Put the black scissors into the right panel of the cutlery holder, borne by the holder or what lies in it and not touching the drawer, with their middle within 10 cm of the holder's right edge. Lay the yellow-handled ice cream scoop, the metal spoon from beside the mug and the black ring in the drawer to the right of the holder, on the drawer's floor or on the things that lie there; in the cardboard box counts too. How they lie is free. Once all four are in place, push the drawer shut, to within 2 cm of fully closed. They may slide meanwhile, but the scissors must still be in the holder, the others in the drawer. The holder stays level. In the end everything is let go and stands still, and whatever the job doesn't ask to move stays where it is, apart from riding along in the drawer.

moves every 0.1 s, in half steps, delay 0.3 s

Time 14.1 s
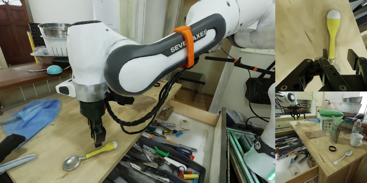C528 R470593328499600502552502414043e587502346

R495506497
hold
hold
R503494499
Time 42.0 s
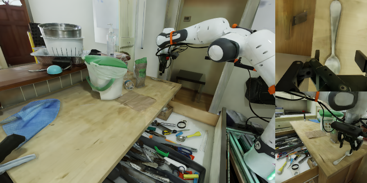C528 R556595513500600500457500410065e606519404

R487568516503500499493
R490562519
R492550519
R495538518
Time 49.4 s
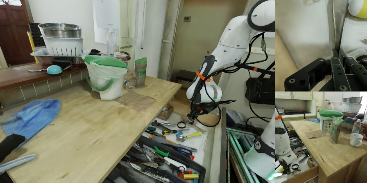C528 R601653428501600498420500440009e616489380

R496500517504496501491
R496502514
R499502509
R499502504
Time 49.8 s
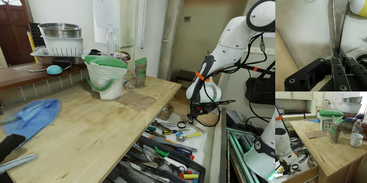C528 R601653430501600499420500439009e616489380

hold
hold
hold
hold
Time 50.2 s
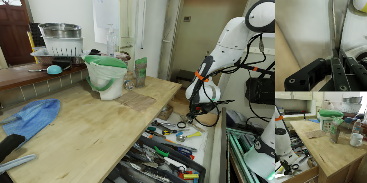C528 R601653431501600500421501438009e616490381

R500498500500500500519
R500498500500500500519
R500476500500500500519
R501454498500500500510
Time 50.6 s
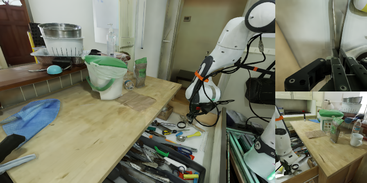C528 R601653431501600500421501438009e615490381

R499412497
R498374489
R492336468495502504500
R490314446494504506500
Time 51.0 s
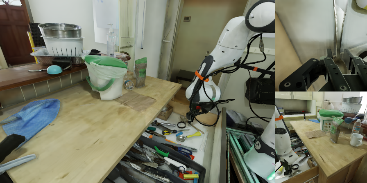C528 R601650434502600502422503438028e618487377

R484312411492502509500
R481316387492502509500
R473338355493498510500
R469362339496496507500
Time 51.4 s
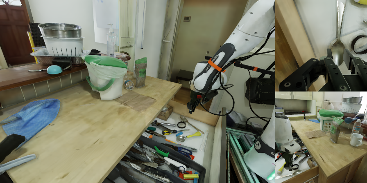C528 R599625433504600502423505436028e639478362

R466400322498494503500
R469432314499492502500
R470464313503490499500
R469484310501490498500
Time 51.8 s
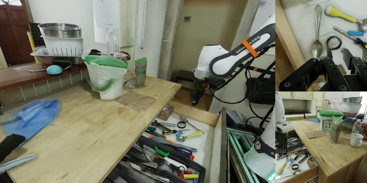C528 R591605413500600499425500434028e665476348

R466494308500490500500
R465498309498488499500
R467500313498488499500
R468500316499488497500
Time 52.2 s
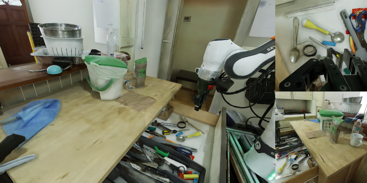C528 R583601386499600500430500428028e678479342

R468500319499488497500
R471500321501490496500
R479502321501490496500
R482504323501490496500
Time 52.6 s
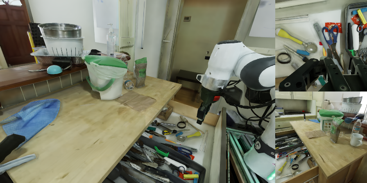C528 R575601359498600500437499422028e681481343

R492506323501490496500
R501506324501492496500
R531508329502492494500
R555508335502494494500
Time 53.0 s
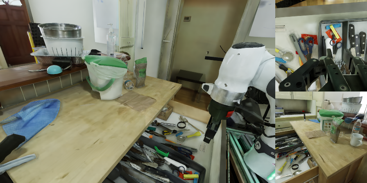C528 R572600335498600499442498418028e679480346

R582526350502496494500
R597544363502498497500
R585592400
R567634434
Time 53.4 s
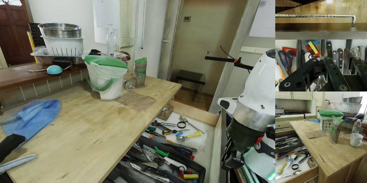C528 R579602307499600499448499415028e675478347

R545668472503504495500
R530688491503506492500
R521678497502506489500
R516664498502506489500
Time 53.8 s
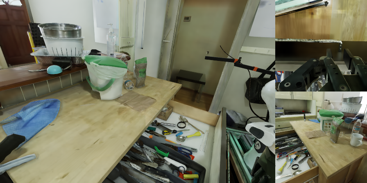C528 R586614296496600499449497414028e666477344

R516628494499504487500
R513600487498506489500e310542476
R508568491498506492500e368534485
R507546497500506493500
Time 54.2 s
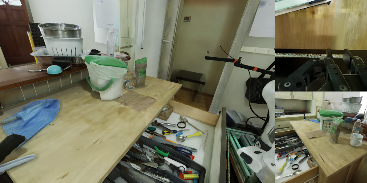C528 R588637296497600501450499414028e636476334

R508526496501504496500
R506512494
R508506496
R507502500
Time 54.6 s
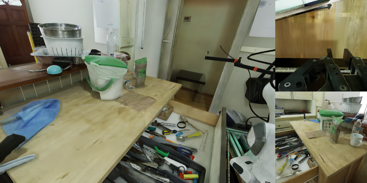C528 R588644296500600499448499415028e622479333

R509504501
R508504503
R505502503
R503502502
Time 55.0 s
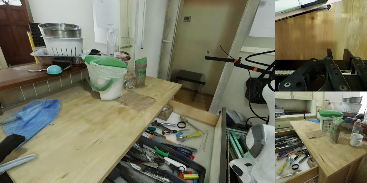C528 R588644295500600499448499415028e620479332

hold
hold
hold
R493500507
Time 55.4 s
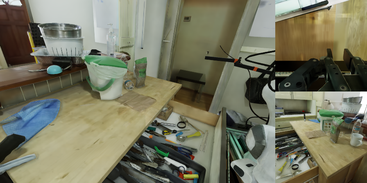C528 R589644295500600499447499415028e620480332

R488500511
R480500516
R475500517
R472500520
R470500524
R466502526
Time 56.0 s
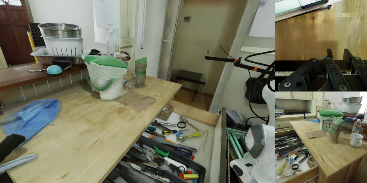C528 R588644296500600499446499416028e620480332

R464502526
R449502534
R434502543
R413502556
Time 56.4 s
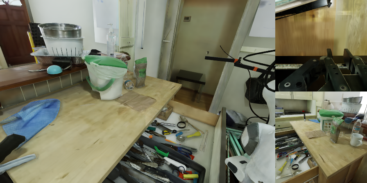C528 R585644298500600500447499415028e619480334

R398502565503502502500
R382502574509502508500
R374504580513500516500
R369504584518500524500
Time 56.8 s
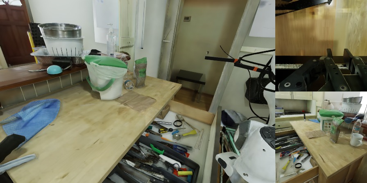C528 R575644304499600500447499415028e616481335

R367504583521502530500
R367502578523502534500
R366502573524502537500
R365502567522502539500
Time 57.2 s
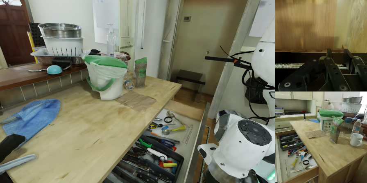C528 R561645315489599507448500415028e612483335

R363504566522502539500e450536474
R360504568520502535500e447536487
R359504570518502531500
R360502568512502522500
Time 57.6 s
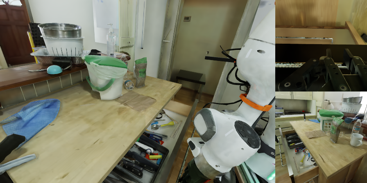C528 R545645326471594518448501415028e607486331

R362502568507500514500
R371502561503500509500
R381502558
R396504549e451536530
